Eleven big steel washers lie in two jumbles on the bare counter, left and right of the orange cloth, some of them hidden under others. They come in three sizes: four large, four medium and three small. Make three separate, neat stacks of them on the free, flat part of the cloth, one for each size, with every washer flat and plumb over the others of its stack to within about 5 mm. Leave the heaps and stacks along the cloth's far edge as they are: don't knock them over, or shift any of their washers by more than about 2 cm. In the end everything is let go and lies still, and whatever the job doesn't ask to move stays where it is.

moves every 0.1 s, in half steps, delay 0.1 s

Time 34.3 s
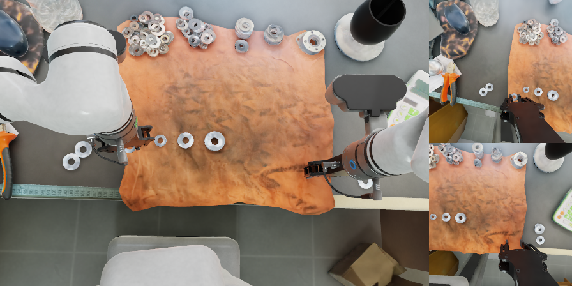C577 R572663270499600501600501504038e613593243 L484663283500600501598500521021e433592274

R610514465499506498500 L552508501500516500500
R599514468498506499500 L548506501498514499500
R569512476498506499500 L534504499498510499500
R545510482498508499500 L523504500
R521504494 L511504499
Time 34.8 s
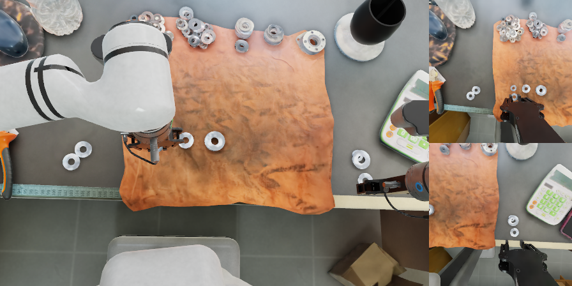C577 R592665264500600500600500503038e621594222 L493664283500600500599500511021e442592275

R507502498 L506502500
hold
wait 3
R499508518 L500508513
R499516533 L499514525
R497528532 L498524522
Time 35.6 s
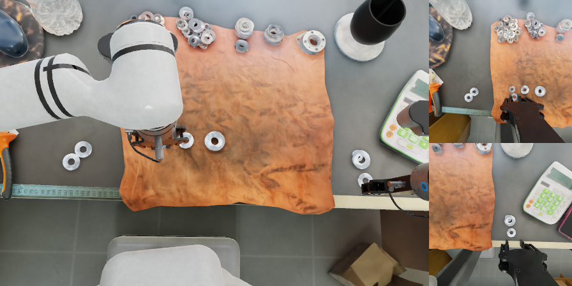C577 R594667266500600500600500501038e621595222 L494666286500600500599500510021e443593275

R495538524 L498534514
R495530511 L498530506
R496520505 L500522500
R499512502 L501512498
R498508499 L501508498
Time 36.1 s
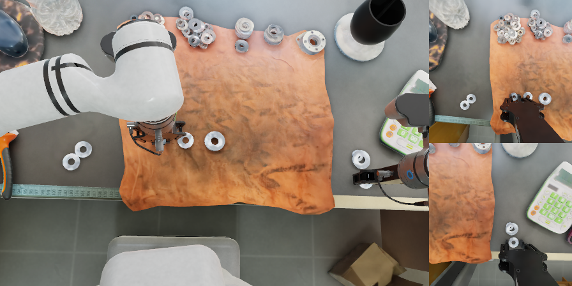C577 R593673269500600500600500501038e621599225 L494672288500600500599500511021e443596276

R499506498500500500485 L500506500500502500514
R499504498500498500485 L500504500500500500509
R501504498498500499491 L501502498500500500505
R501502498498500499495 L499500498
R501502498498500499494
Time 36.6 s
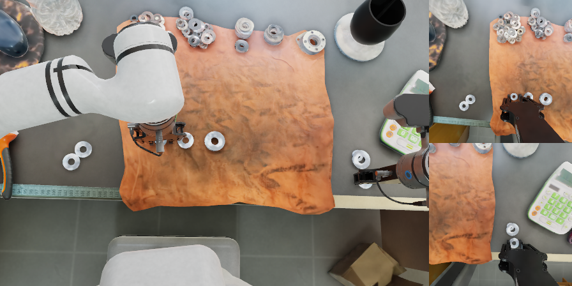C577 R593673270500600501600500502030e621599225 L494672288500600500599500510031e443597276

R501502498500500500494
R501492498500500500505 L500492500
R501484496 L500482500
R501462498 L500460500
R502446501 L499444502
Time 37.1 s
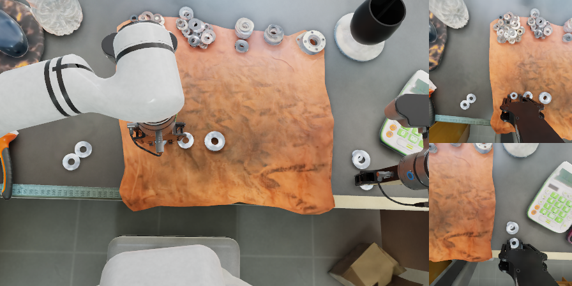C577 R593670268500600500600500501030e621598225 L494669287500600500599500510031e443595276

R503464503 L501462504
R501488502 L499486502
hold
hold
hold
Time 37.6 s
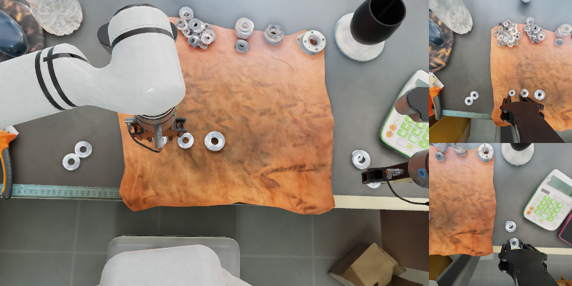C577 R593666269500600500600500501030e620594227 L494664288500600500599500510031e443592275

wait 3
R480496503 L490498497500502500510
R458490507 L481498492500506500510
R416484515500494500500 L458496486500512500507
R388480520500492500500 L443496481500516500500
R367480526504488501500 L433496480500516500500
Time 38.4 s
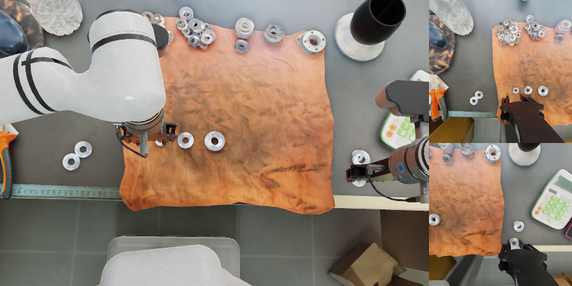C577 R578663271501600499600499499030e615592239 L487663285500600500600500502040e437592274

R363484527504488501500 L433498479500516500500
R360490524501486502500 L431500478500516500500
R358494523501488502500 L432502476500516500500
R358498523502490501500 L429504477500516500500
R358500521502490501500 L429506477500518500500
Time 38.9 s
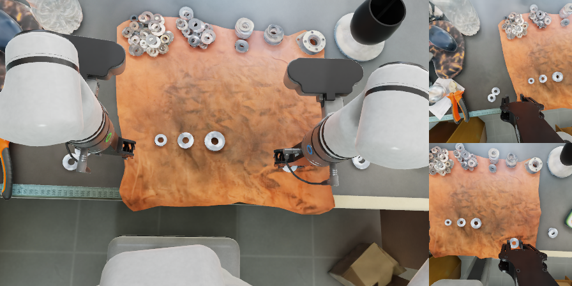C577 R545661277501600500600499504030e593591265 L470663278501600500599499484040e420593270

R359504519501490502500 L429508477499516502500
R360508517499492502500 L432510476499516502500
R375510514499492502500 L438510478500514500500
R389510509499494502500 L444510479500510500500e445496459
R421510506 L460508486500506500500e461492468
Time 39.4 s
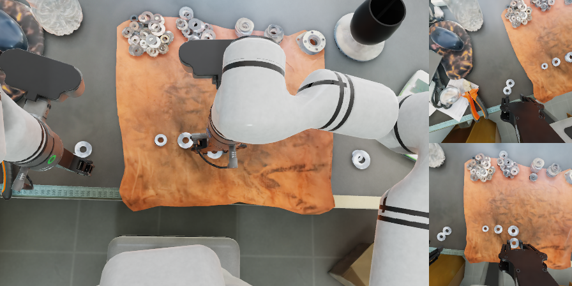C577 R513663282500600500600500508030e566592276 L455665273500600500595500469040e406595263

R447508503500496500500 L473504492500504500500
R477504502 L488502497
R490502499
hold
hold
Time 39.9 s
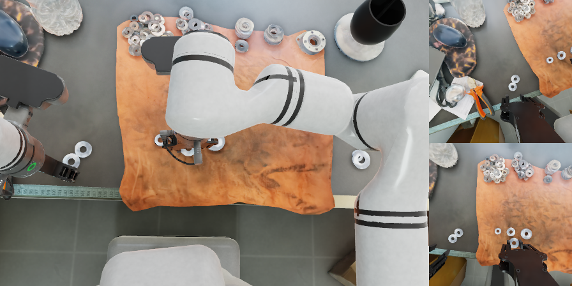C577 R506664282500600500600500510030e557592277 L451666272500600500594500467040e402595259

hold
R496508513 L508508515
R494514529 L514516529
R494526527 L517530528
R495536517 L513538518
R496530505 L508532507
R498520499 L504522499
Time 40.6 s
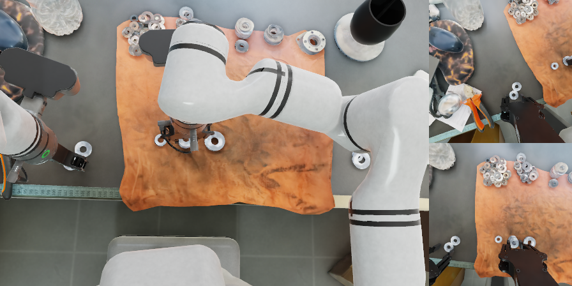C577 R505670288500600500599500510030e556595277 L454672277500600501595500467040e404598261

R498512499 L502514499
R500510500 L501510498
R501506498500500500514 L501506498500500500483
R501502498500500500508 L501506498500500500483
L501506498500500500490
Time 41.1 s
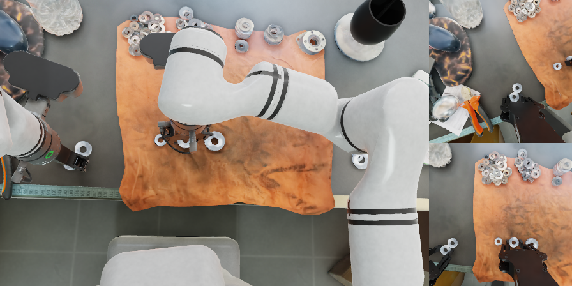C577 R505672288500600500600500510039e556596277 L454674277500600501595500467030e404600261

L501504498498500501494
L501504498498500501494
L501504498500500500494
R498492499 L501496498500500500504
R498484499 L501486498
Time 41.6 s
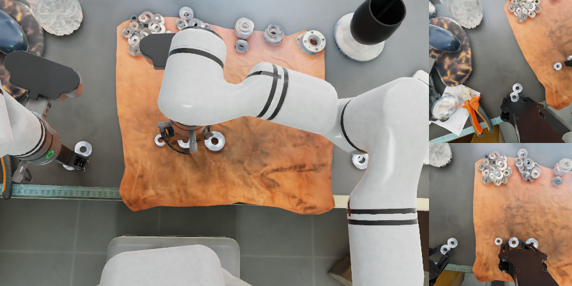C577 R505672288500600500599500510038e556595277 L454674277500600501595500467030e404599261

R500462500 L501464498
R501444502 L499446502
R499462504 L499466504
R499488504 L499490504
hold
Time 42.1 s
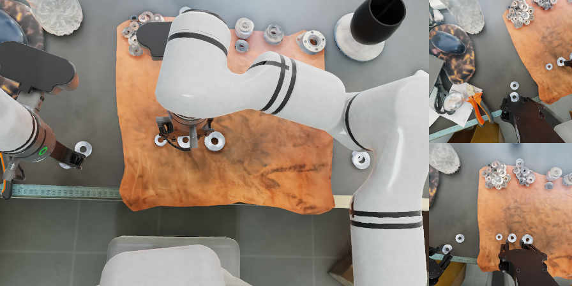C577 R505664288500600500599500510038e555592277 L454666277500600500595500467030e405595262

hold
hold
R520496497500500500510 L510496501
R537496494500498500510 L520492502
R574492490500498500506 L543488504500498500500
R598490487 L557484504500494500500
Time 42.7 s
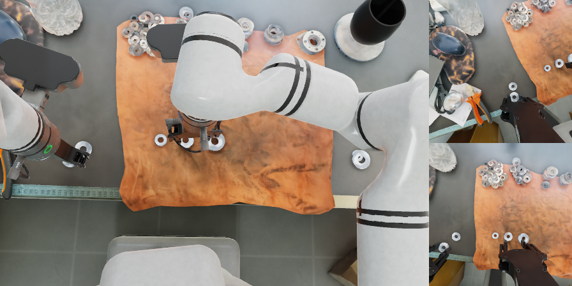C577 R512663286500600500599500512046e563592276 L457665278499600501595501470030e410594264

R617492486501500498500 L569486506501496498500
R619494485 L571490506498498499500
R621496485500498500500 L573494507498498499500
R621496485 L573494507500496500500
R623500484501502498500 L571498506500496500500
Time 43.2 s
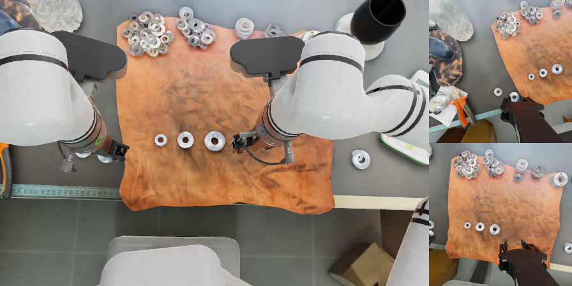C577 R541661282499600500599501515046e589593267 L474662279500600500597500476030e424591272

R623502484501500498500 L573500507501496498500
R622506481 L573502507500496500500
R623508479500502500500 L571504506500496500500
R621510479 L572506504500496500500
R621512479499504498500 L570508504500496500500
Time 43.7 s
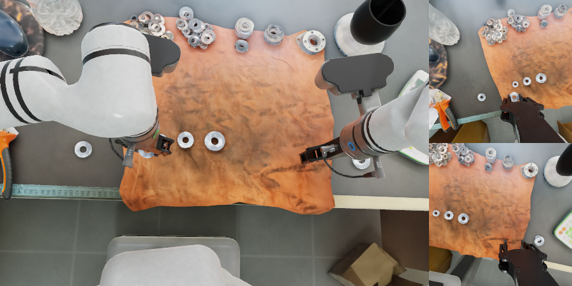C577 R571663278499600501598501519046e611593248 L492662282500600500598500481030e441590275

R610514480 L565508504500496500500
R597514482499504498500 L557508504500496500500
R568510487 L541506502
R546506491 L527506500
R522502496 L513504500
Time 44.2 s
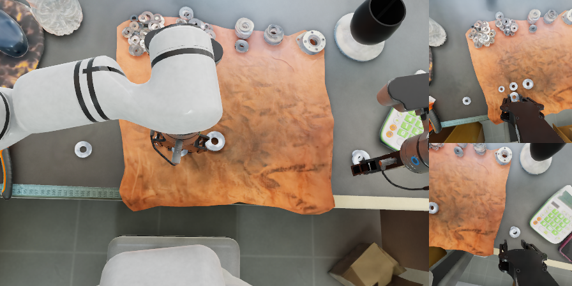C577 R592665274500600500598500519046e619593232 L504664283500600500599500484030e452590275

R509500498 L504502499
hold
hold
R497506518 L504508516
R494516534 L508514531
R491528533 L507526527
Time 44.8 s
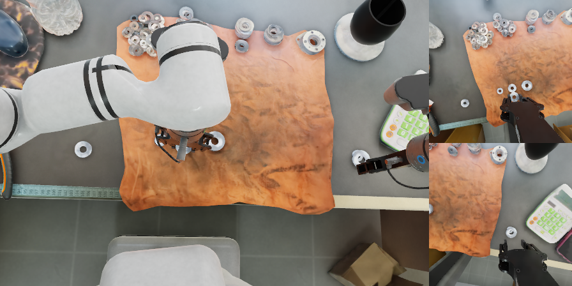C577 R593667277501600500598499518046e619594232 L505665286500600500599500483030e454591275

R491536522 L506534516
R493532508 L502530507
R495522503 L499522502
R498512501 L501514498
R498510499 L501510498
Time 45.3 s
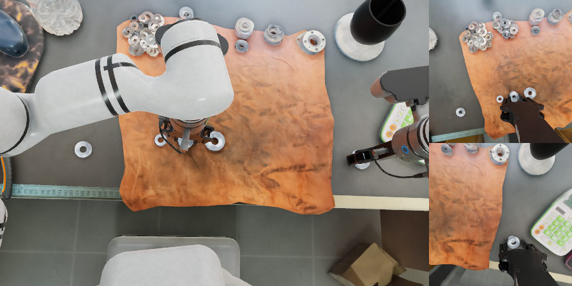C577 R592673280500600500598499518046e618598235 L505671288500600500599500484030e455594275

R498506499500498500484 L501506498500498500514
R499504498500498500484 L500504500500498500508
R502502499500500500490
R502502499500500500494
R502502499498500499494
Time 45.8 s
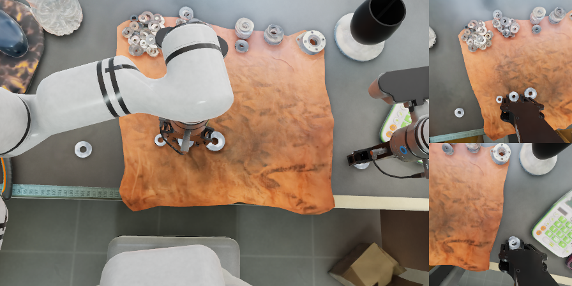C577 R591673280500600501598500519037e618598235 L506671288500600500599500484038e455594275

R502502499498500499495
R501494498500500500505 L500492500
R501484498 L500482500
R501462498 L500460500
R500446500 L500444500
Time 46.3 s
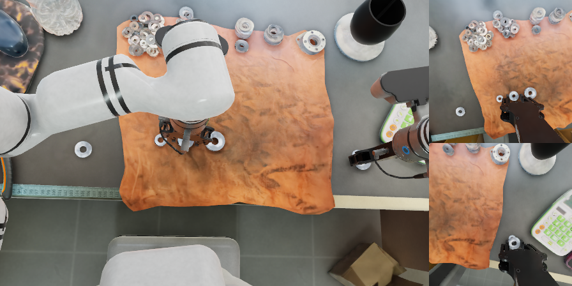C577 R592670279500600500598500519037e618597235 L505668288499600500599501484038e455593275

R501464504 L501462502
R501488502 L499486502
L500496500
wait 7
R479492502 L487498496
R458486502 L473496494500498500500
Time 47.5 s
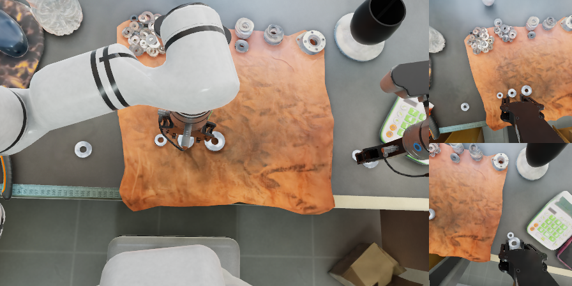C577 R591665279500600500598500518037e616593238 L505663288500600500599500484038e453590274

R418480503500500500500 L445496488500494500500
R389478501500502500500 L427496485500492500500
R369480506 L413498485500492500500
R367486505502498501500 L411500484500490500500
R363492504 L409504482500490500500
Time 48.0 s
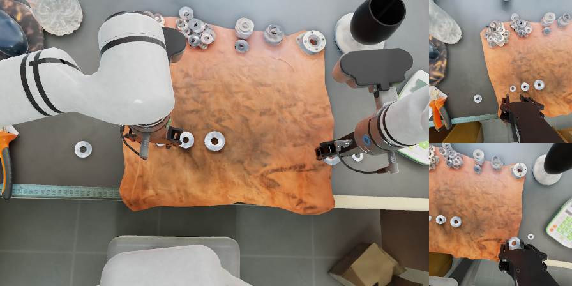C577 R564661280501600500599499512037e606592253 L488662284500600500600500491038e437591274

R363498504499496502500 L409506482500490500500
R362504503499498502500 L409508482500490500500
R364506502 L411510483500490500500
R377508500500498500500 L419512485500490500500
R390512499 L427512485499490502500
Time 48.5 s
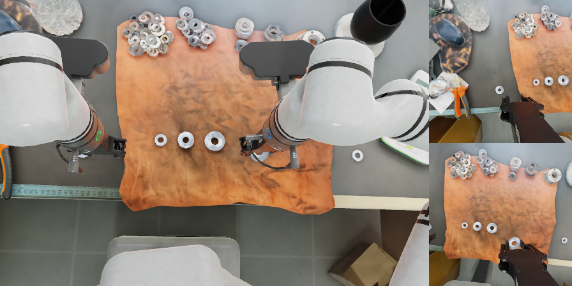C577 R532661281500600500600500510037e583592271 L466664279500600500600500498038e417592269

R421510500 L449510489500494500500
R449508498499498502500 L467508492500496500500
R477506500 L485504496
R490502499 L496502499
hold
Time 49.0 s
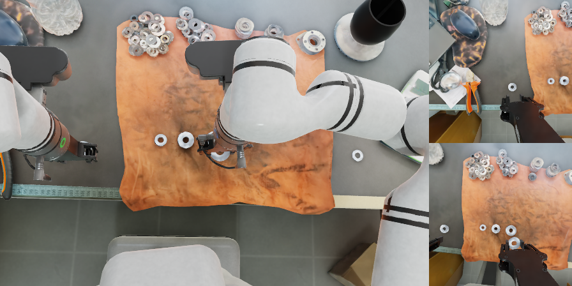C577 R520663281500600500599500510037e570592276 L458666277499600500600501501038e409594265

hold
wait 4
R499508518 L502508515
R496516536 L502516530
R495526532 L502530528
R496536522 L503540518
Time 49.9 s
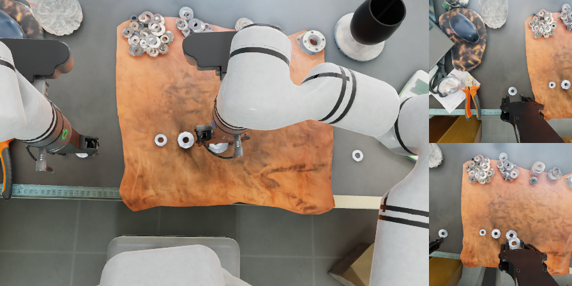C577 R519666286500600500599500511037e569594276 L459669282500600501600500501038e410595265

R498530508 L502534507
R498520499 L502522501
R498512499 L501512498
R500510500 L501510498
R500504500500500500514 L501506498500500500486
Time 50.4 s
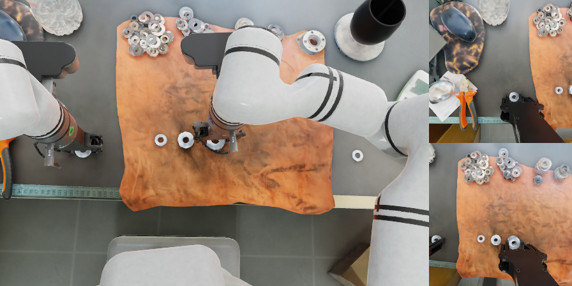C577 R519671288500600500599500510037e569597277 L459673283500600500600500502038e410598265

R501502498500500500509 L501506498500500500486
L501502498500500500492
L501500498500500500495
L501500498500500500495
L500502500500500500495
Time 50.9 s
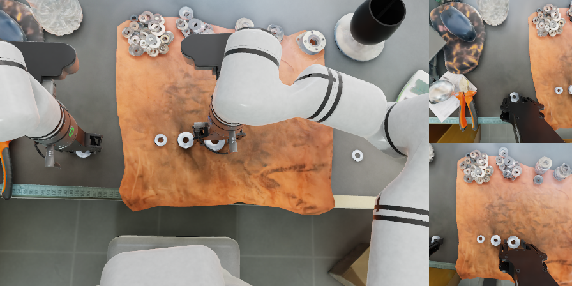C577 R519671288500600500599500510046e569597276 L459674283500600501600500502030e410598265

R500492500 L498492499500500500505
R500482500 L501482498
R500462500 L500462500
R499446502 L499446502
R499462504 L497464503
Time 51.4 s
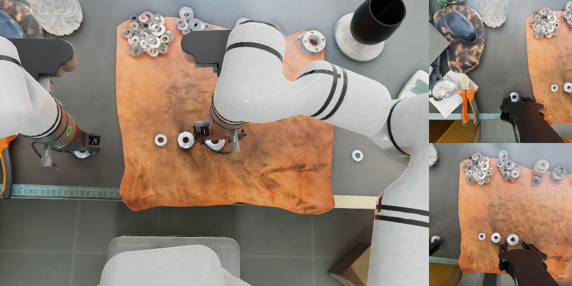C577 R519665287500600499599500510046e569595276 L459667282500600500600500502030e410596265

R501486502 L497488503
hold
hold
hold
R521496498500500500487 L513494500
R542494493500502500487 L527488500
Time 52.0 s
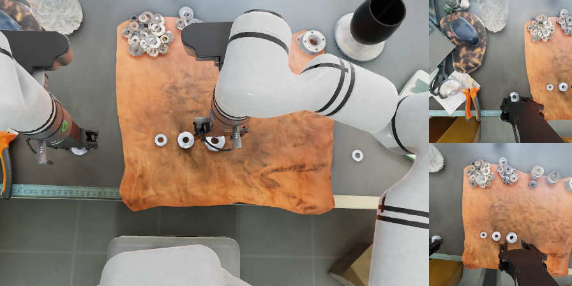C577 R520663287500600500599500511041e572592275 L459665283500600501600500502030e413593266

R581494488500504500492 L554484499
R609492484500504500500 L573482498
R630496484501508498500 L587486496
R634498483501508498500 L589490495
R637502479501508498500 L590496497
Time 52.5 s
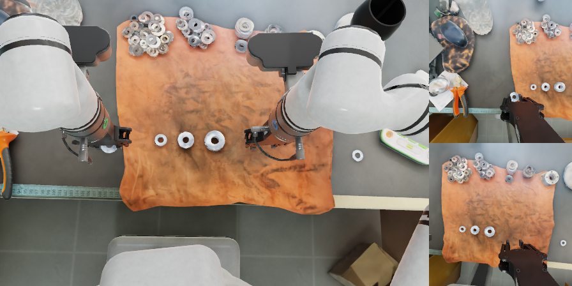C577 R546661283500600500600500508033e593592265 L477661283500600501600500503030e427590272

R638506478501508498500 L590500497
R636512477500508500500 L590504497
R634514476498510499500 L588506497
R621518477499510498500 L580508496
R608518481499510498500 L572510496
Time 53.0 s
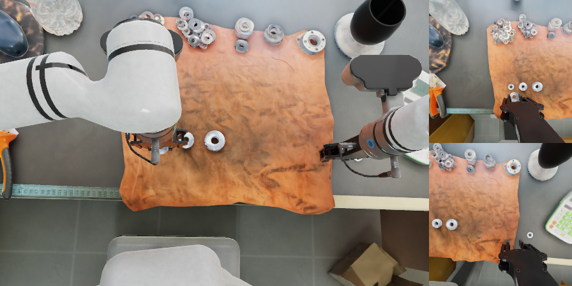C577 R579664278500600500600500505033e614592243 L498662283500600501600500502030e445589275

R577514485498508499500 L551508496
R551510490500508500500 L535506495
R524504497 L515504498
R509502498 L506504500
hold
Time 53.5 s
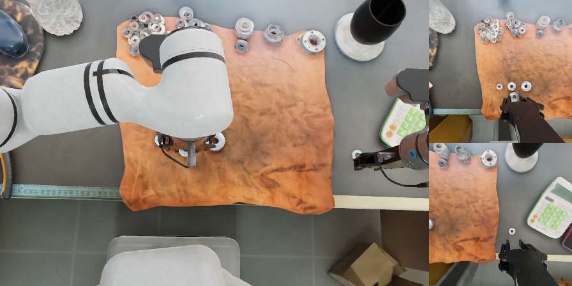C577 R590666276500600500600500502033e618593233 L505663282500600500600500502030e454589274

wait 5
R501506517 L499506516
R501514534 L499514531
R495528530 L500526529
R494538521 L499536516
R495532509 L500532506
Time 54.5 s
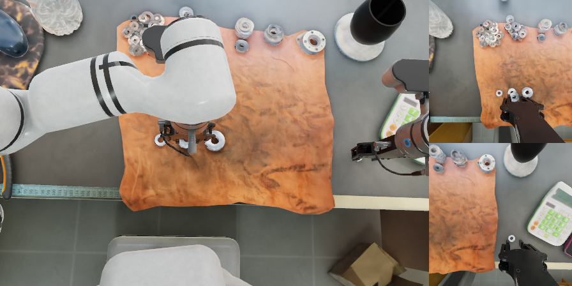C577 R591671281500600500600500501033e618595236 L506667288500600501600500502030e455591274

R495520503 L500522500
R498512499 L501514498
R499510498 L498510499
R499506498498498499482 L498504499498500499514
R499504498498498499483 L498502499498500499509
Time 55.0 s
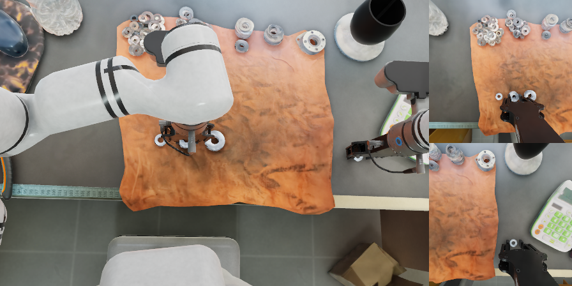C577 R590674282500600501600500501027e617598237 L506671288500600501600500501033e455594275

R499502498498500499489 L499502498500500500505
R499502498500500500495 L501500498
R499502498500500500495
R499502498500500500495
R498492499500500500505 L500492500
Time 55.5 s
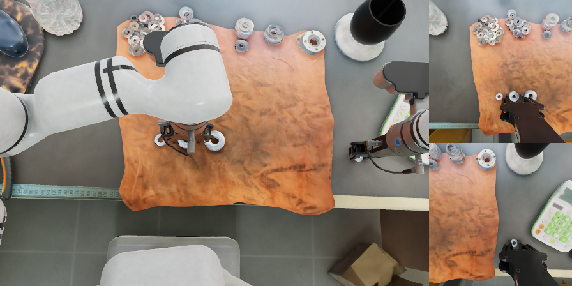C577 R590674282500600501600500501021e617597237 L506671288500600501600500502039e455593275

R500482500 L500482500
R500462500 L500460500
R501446502 L500444500
R501462502 L499462502
R501486502 L499486504
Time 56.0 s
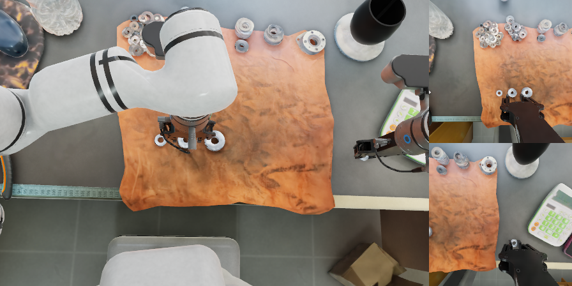C577 R590666282500600500600500501021e617594237 L506663288500600501600500501039e455590274

hold
hold
hold
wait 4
R481496501 L490490499500500500524
R460490501 L482480499500500500524
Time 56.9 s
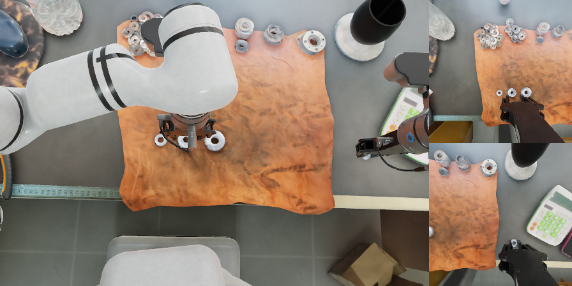C577 R589665282501600500600499500021e615593240 L505662288500600501600500501048e454588274

R420486502 L463468500500500500514
R391484502 L448462501
R372484504499492502500 L437466502
R368486503499492502500 L435472502
R366490503501494502500 L435480502
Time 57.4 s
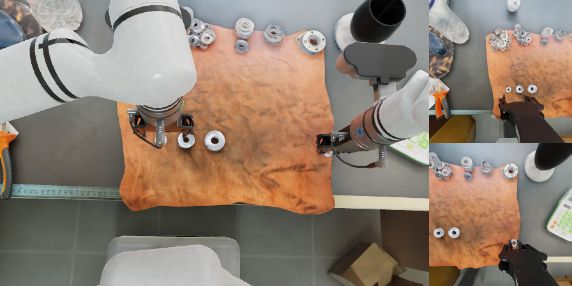C577 R563662282500600500600500498021e604592255 L493654287500600500600500501062e444585274

R366492503502494501500 L435486502
R366496501500492500500 L433492501
R366498503500492500500 L433494501
R366502501 L435498500
R365504500 L435500500e439486480
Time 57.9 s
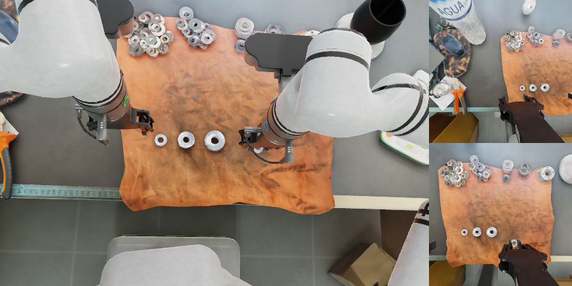C577 R530661283501600500600499500021e579591272 L477651287500600501600500501062e429584272

R367508499 L434502499e438486476
R368510497 L434500504
R382512497 L443502502
R395512496 L448504499
R426510495 L463504498
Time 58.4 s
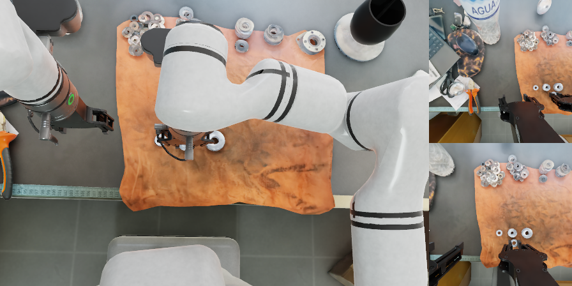C577 R500663284500600500600500501021e552591277 L462652287500600501600500501062e417583267

R452508494 L475504499
R480504498 L490502499e490490491
R492502500 Le495490494
hold
hold
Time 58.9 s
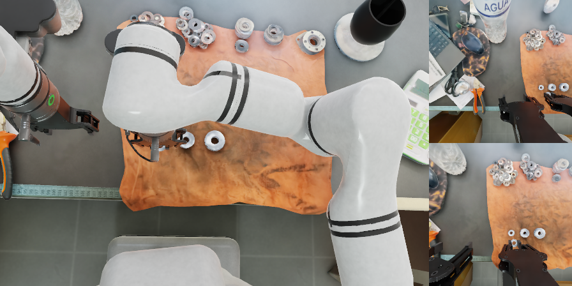C577 R494663283500600500600500501021e544591275 L458652287500600500600500502062e413583265

hold
R499510512
R499518525
R500530521
R500538513
R499532504
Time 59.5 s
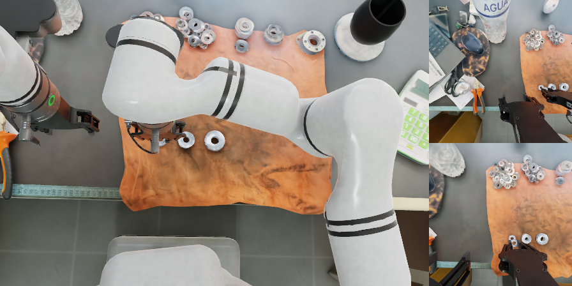C577 R494669287500600500600500502021e543593276 L458652287500600500600500501062e413583265

R499522502
R500514500
R500510500
R499506498499500502514
R501502498500500500509
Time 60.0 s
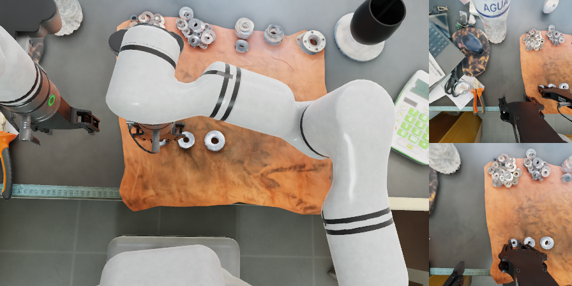C577 R493672287500600500600500502024e544595276 L458652287500600500600500501062e413583265

R500500500500500500505
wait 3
R500492500
R500482500
R500462500
R499446502
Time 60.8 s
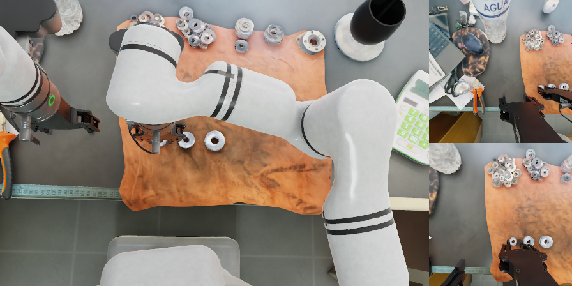C577 R494669287500600500600500502030e543593275 L458652287500600500600500501062e413583265

R499432496500500500532
R500426485500500500532
R500430473502500501521
R500436465502500501505
R500464477
